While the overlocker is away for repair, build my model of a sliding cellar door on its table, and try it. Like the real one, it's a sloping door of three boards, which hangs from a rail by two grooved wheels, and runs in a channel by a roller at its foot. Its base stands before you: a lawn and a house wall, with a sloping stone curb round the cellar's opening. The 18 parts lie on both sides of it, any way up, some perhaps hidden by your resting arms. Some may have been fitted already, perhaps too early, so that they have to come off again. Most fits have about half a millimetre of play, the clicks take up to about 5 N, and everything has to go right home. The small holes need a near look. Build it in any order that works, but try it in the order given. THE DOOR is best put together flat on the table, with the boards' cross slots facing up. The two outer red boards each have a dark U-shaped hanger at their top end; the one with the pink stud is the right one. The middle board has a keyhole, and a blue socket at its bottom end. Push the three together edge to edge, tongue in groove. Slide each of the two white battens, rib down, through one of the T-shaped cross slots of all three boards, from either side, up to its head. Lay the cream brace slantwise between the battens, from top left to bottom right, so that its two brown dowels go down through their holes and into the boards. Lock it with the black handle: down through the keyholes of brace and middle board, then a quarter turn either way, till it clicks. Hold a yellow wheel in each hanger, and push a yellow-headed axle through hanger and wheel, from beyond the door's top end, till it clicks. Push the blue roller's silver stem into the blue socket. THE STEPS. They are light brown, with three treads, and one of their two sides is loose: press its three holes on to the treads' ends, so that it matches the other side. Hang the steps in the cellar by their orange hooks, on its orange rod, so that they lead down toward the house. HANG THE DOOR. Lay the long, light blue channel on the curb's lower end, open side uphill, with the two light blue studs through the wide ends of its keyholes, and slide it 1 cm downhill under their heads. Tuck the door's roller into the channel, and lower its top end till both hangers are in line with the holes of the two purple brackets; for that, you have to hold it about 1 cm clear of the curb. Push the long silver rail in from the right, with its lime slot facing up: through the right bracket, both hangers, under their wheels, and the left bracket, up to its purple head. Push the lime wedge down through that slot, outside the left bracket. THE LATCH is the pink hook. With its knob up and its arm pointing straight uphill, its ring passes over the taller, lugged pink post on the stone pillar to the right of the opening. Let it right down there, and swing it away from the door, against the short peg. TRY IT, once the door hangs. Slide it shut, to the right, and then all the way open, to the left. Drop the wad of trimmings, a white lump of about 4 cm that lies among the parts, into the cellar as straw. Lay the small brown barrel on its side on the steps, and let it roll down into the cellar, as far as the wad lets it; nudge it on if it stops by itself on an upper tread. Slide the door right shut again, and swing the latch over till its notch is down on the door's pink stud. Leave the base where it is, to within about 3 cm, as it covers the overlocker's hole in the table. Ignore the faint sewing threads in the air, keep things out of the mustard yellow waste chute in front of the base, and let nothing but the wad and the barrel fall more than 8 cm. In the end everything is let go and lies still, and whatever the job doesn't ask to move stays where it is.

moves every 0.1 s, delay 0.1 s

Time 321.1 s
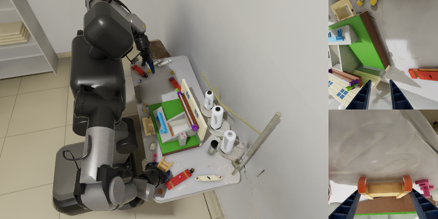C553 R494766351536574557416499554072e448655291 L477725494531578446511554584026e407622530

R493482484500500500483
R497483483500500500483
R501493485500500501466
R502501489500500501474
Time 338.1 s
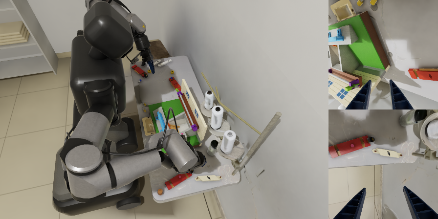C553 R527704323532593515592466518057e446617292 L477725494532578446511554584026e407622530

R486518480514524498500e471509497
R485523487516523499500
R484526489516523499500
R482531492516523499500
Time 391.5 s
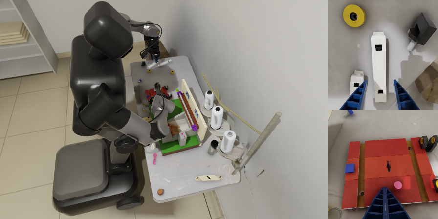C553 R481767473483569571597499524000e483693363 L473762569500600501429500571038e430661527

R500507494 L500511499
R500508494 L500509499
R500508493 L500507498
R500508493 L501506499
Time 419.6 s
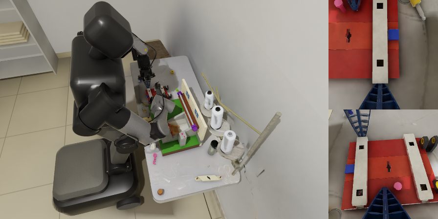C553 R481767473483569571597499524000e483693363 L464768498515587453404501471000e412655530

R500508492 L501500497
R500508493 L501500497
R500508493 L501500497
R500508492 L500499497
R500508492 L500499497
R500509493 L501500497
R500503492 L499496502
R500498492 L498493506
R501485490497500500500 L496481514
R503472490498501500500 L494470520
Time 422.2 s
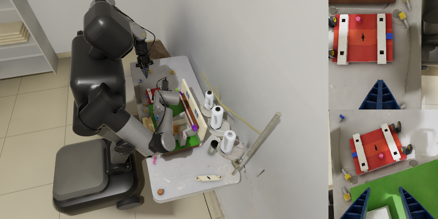C553 R491742450490580560599513500044e490685344 L462745505515587452404501471000e408635532

R507490490498503501500
R506491489498503501500
R507490489498504501500
R504493493
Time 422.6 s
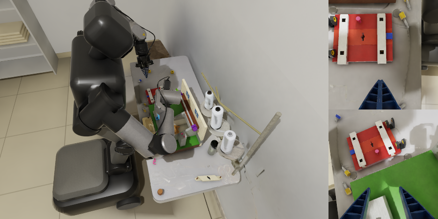C553 R493738445491581558599515494044e491683341 L462745505515587452404501471000e408635532

R505494494499502500500
R505492491498503501500
R507491489498504501500
R507490489498504501500e499498494
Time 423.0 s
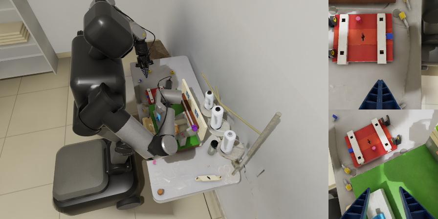C553 R495736442493582556598516489044e492681339 L462745505515587452404501471000e408635532

R506491489498503501500e499498494
R505491490498503501500
R506491489498504501500
R506490489499504501500
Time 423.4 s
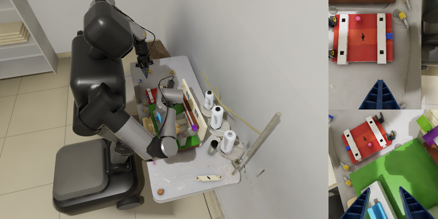C553 R497732438494584554597517484044e492680337 L462745505515587452404501471000e408635532

R504494493
R505496492498502500500
R505495489498503501500e505489493
R507493488498504501500e506487491
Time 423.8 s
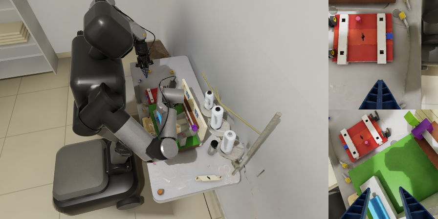C553 R499730434495585552596518479044e493677334 L462745505515587452404501471000e408635532

R507494487498504500500
R507494488498504500500
R507494487498504501500
R506495487498504501500
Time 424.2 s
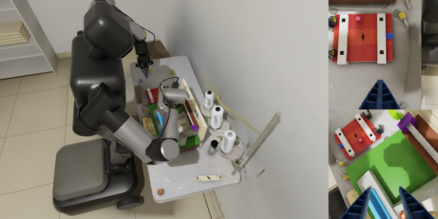C553 R501728429497587550594519473044e494673331 L462745505515587452404501471000e408635532

R506495488498503501500e505486492
R505496488498503501500e505485491
R508497487498504500500
R507499487498504501500
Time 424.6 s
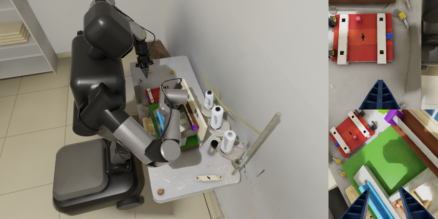C553 R504727424499588547593519467044e495669327 L462745505515587452404501471000e408635532

R507499487498504501500
R507499486498504501500
R506498486498504501500
R506498486498504500500e500488490
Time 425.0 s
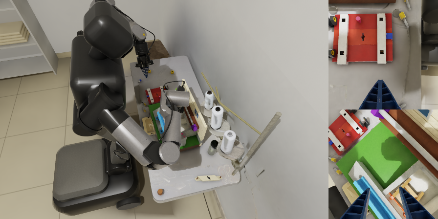C553 R506726418500589545590519461044e495667324 L462745505515587452404501471000e408635532

R506498486498504500500e501487490
R504499492
R504499493499502501500
R506499489499503501500
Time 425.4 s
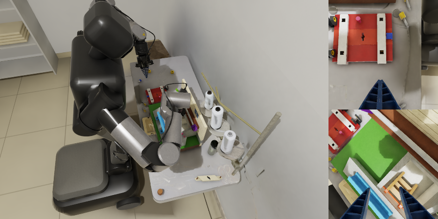C553 R508726414501590543588519457044e494663321 L462745505515587452404501471000e408635532

R509499486498504500500
R507500486498505501500
R506500486498505501500
R507500486498504500500
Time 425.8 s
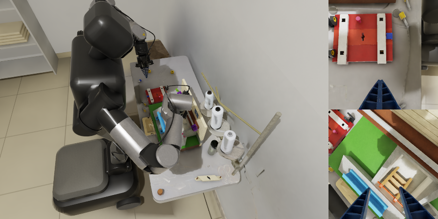C553 R511726409503591541585519451044e493661318 L462745505515587452404501471000e408635532

R507499486499504500500e498489491
R506499486499504501500e498488491
R504500490
R505499491499503500500
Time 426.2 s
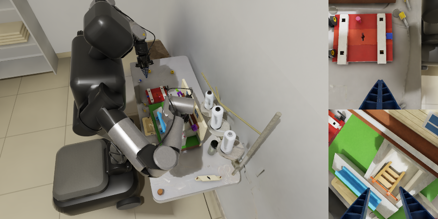C553 R513726404505592539583519447044e492658315 L462745505515587452404501471000e408635532

R506499488498504500500
R507499486498504501500
R506500487498504501500
R508500486498505500500
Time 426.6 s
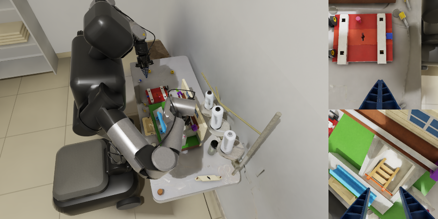C553 R515726399506593536579518442044e491656313 L462745505515587452404501471000e408635532

R507500486498504500500
R507499485498504500500
R507499486499505501500
R505500491499503501500
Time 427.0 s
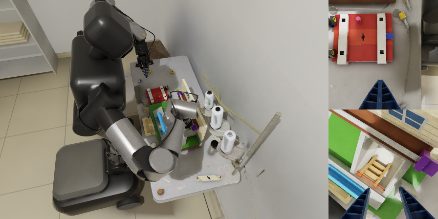C553 R518725394508594534575517437044e490654311 L462745505515587452404501471000e408635532

R506500490499503500500
R506500488499504500500
R507500486498505500500
R507500486498504500500
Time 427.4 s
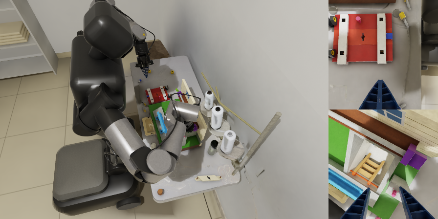C553 R520726389509594532572516432044e488652309 L462745505515587452404501471000e408635532

R507500486499504500500
R507500486499505501500
R507500486498505501500
R508500485498505500500
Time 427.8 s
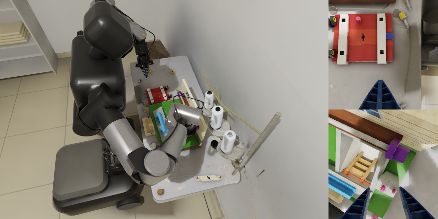C553 R523726384510595529568515428044e487650307 L462745505515587452404501471000e408635532

R504500491
R504501491499503500500
R506503489499504500500
R507504486499505500500
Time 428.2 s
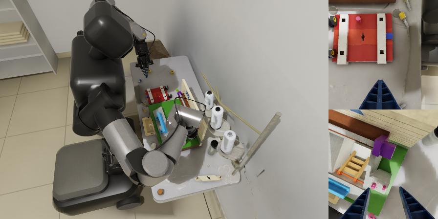C553 R525727380512596527564514424044e486649306 L462745505515587452404501471000e408635532

R507504486499505500500
R507504486498505500500
R507504487498505500500
R507504487498504500500
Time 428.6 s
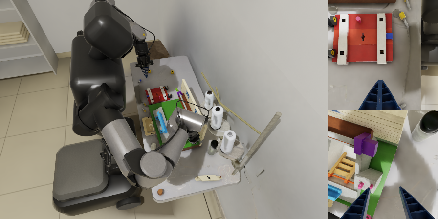C553 R527728375513596524559512420044e485648304 L462745505515587452404501471000e408635532

R506504487499504500500
R506506488499504500500
R506508487498504500500
R506508488499505500500
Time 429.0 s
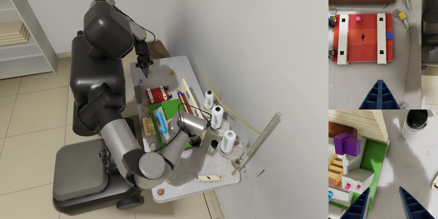C553 R530731370515597522554510417044e484648304 L462745505515587452404501471000e408635532

R505509489499505500500
R505509487498505500500
R504508488499504500500
R505508489499504500500
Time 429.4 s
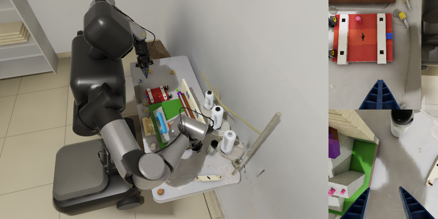C553 R532734366516597520549509413044e483648303 L462745505515587452404501471000e408635532

R505509487498505500500
R503506492499503500500
R503506493499502500500
R505507491499504499500
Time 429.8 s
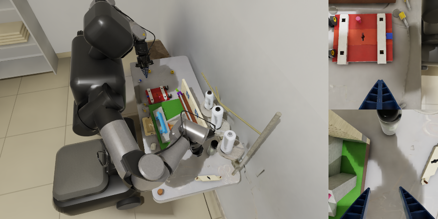C553 R533737362517597517544507411044e482649303 L462745505515587452404501471000e408635532

R505509489499505500500
R504509488499504500500
R505509489499504500500
R504509489499504500500e497508500
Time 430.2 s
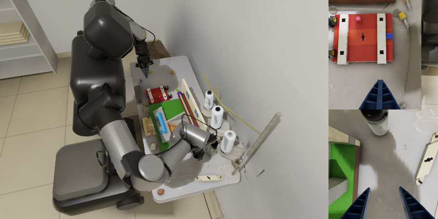C553 R536740357519597514539506408044e482650303 L462745505515587452404501471000e408635532

R505509489499505500500e496509500
R504509489499505500500
R503506492499503500500
R504506493499503499500
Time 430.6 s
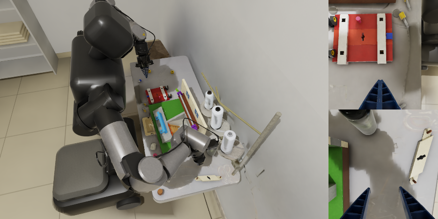C553 R537743353520597512533505406044e481653303 L462745505515587452404501471000e408635532

R505507491499504499500
R504509489499504500500
R505509488499504500500
R505509489499505500500
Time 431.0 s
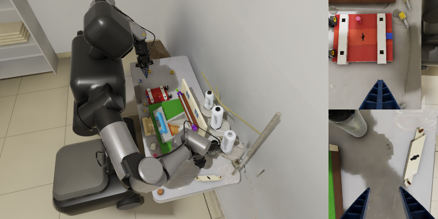C553 R539746350521597509528503404044e480654303 L462745505515587452404501471000e408635532

R505509489499505499500
R504509489499504499500
R504510488499504500500
R503506493
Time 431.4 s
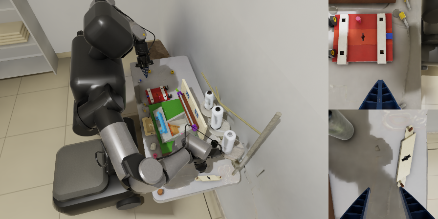C553 R541750345523597506522501402044e480656303 L462745505515587452404501471000e408635532

R503506493500503500500
R504507492499503499500
R503507490499504499500
R503506493500503500500
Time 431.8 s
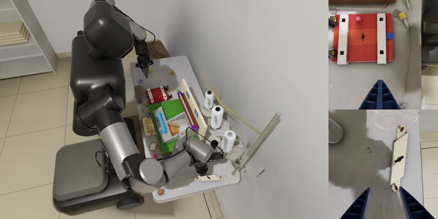C553 R543752342524597505517501402044e480657303 L462745505515587452404501471000e408635532

R503506492499503500500
R503505494
R503504495500502499500
R502504495
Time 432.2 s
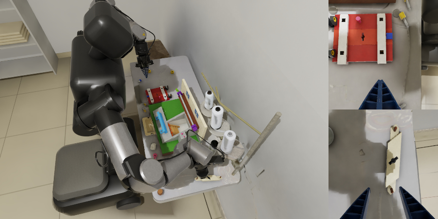C553 R544754340525597503514500401044e480658304 L462745505515587452404501471000e408635532

R501504495499502500500
R502504495
R502503496500502500500
R503502497
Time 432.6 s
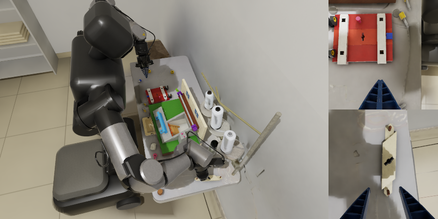C553 R545756338525597502512499401044e480659304 L462745505515587452404501471000e408635532

R502502498
R501502498
R501502498500501500500
R501502497
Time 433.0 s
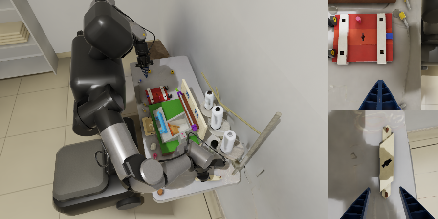C553 R545757337525597502511499401044e480659304 L462745505515587452404501471000e408635532

R501502497499502500500
R501502497
R501502497
R503502496500501499500e497505500
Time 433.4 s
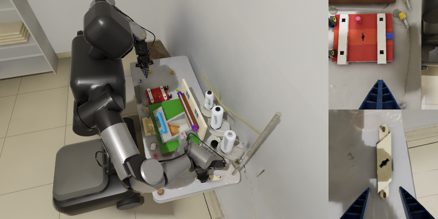C553 R546758336525597500509498400044e480660304 L462745505515587452404501471000e408635532

R502502497e497506500
R500503497
R501502497500501500500
R501501499
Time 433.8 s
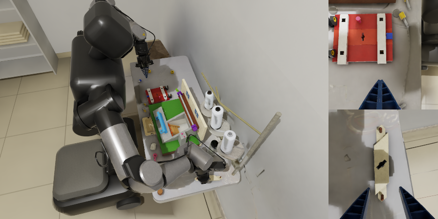C553 R546759335526597500508498400044e479661304 L462745505515587452404501471000e408635532

R501500500
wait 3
R502504500
R503507501
R503508503
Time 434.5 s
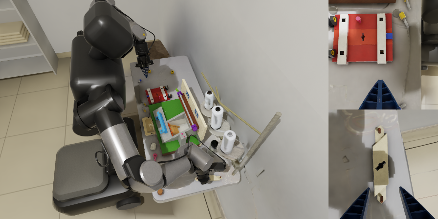C553 R547760335526597500507498400044e479663305 L462745505515587452404501471000e408635532

R503508503
R502507503
R502506501
R502505501
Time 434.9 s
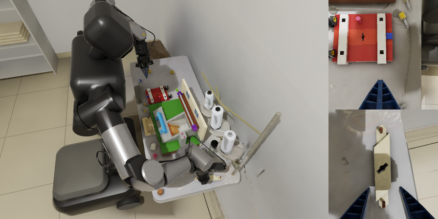C553 R547763336526597500507499400044e480665307 L462745505515587452404501471000e408635532

R502505500
R502505501
R502504500
R501504500
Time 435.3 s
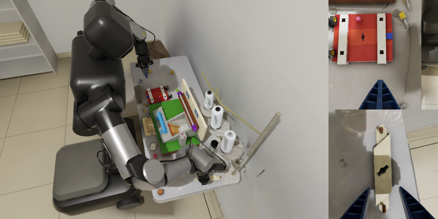C553 R548765336526597500507499400044e480666308 L462745505515587452404501471000e408635532

R501504500
R501503501
R502503501
R502503500
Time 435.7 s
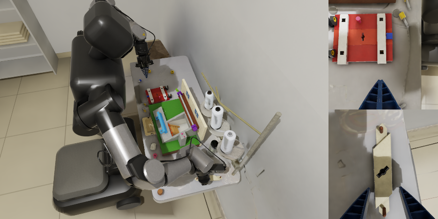C553 R548767336526597500507499400044e480667309 L462745505515587452404501471000e408635532

R501503500
R501503500
R501504501
R501504500
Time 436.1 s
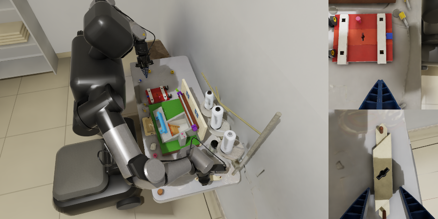C553 R549768336526597500507499400044e481668309 L462745505515587452404501471000e408635532

R502503500
R502502500
R501501501500500501460
R500500501500500501460
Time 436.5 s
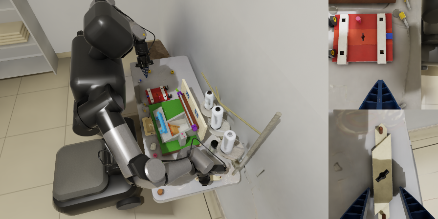C553 R549769336526597500507499400029e481669310 L462745505515587452404501471000e408635532

R500499501500500500471
R499500500500500500473
R500500500500500500473
R500500499500500500473
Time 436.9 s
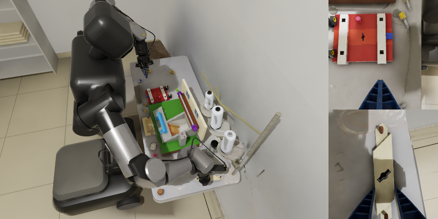C553 R549769336526597500507499400028e481668310 L462745505515587452404501471000e408635532

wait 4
R500495500 L503497493498503497540
R500489500 L506494487496505495540
R498477502502500500490 L513487472492508491531
R497467503503500500490 L518482459488512487512
R492457504508502501490 L521479451486513483500
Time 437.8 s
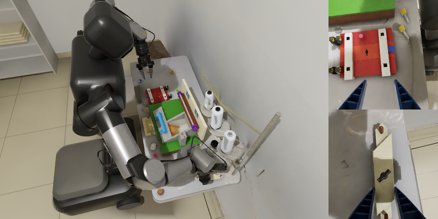C553 R548761336525597503507501400028e479662306 L467740494519579441402511483042e408637532

R487451507512502502490 L523477448486513481500
R483448505515502502490 L523476447486513480500
R479448508518503503490e475462477 L524475446485512478500
R477448506518504504490e475461482 L524476447486510478500e493543493
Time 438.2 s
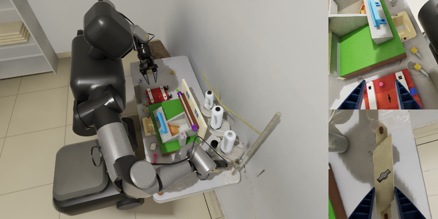C553 R541739341521595525502525403028e473647297 L477730473527557423408540497043e407648531

R477448507518504504490 L523476447486509478500e494548490
R476450507518503505490 L524474447486508476500
R476457506516503506490 L524475448487507475500
R485477501508502505490 L515485470493503486500
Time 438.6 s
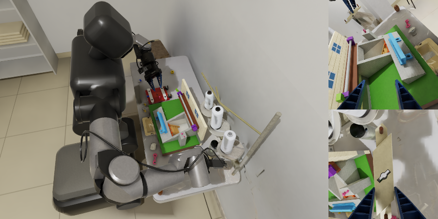C553 R532717346517585550496552415028e465632293 L487720451532531410427569498043e407665526

R483485512509502507490e491501497 L515485470493502487500
R481477528517502507490e485518492 L521479457490503479500
R483483542520502507490 L521481453490502481500e508547469
R484494550519502508490 L518487458493501486500e509540470
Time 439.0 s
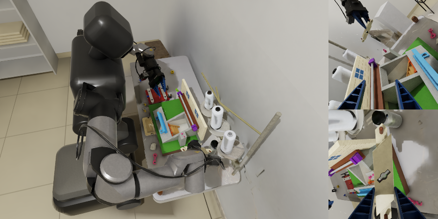C553 R525710356510574566487567427028e463631292 L494713435534513407445583491043e409679519

R486497557518500509490 L513491472496500492500
R487496560519500509490 L508496483498500497500
R488495562519499508490 L504499491
R486497560519499508490 L502500496
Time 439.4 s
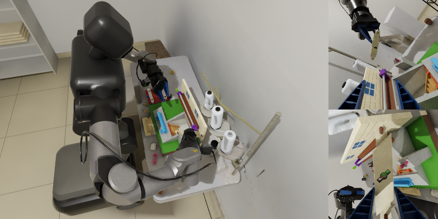C553 R519710379502556583475581447028e465646293 L498711427535506406452587488043e412687513

R485497560519498509490e505554515
R484497559519498510490
R479497554519498510490
R473499549518498511490
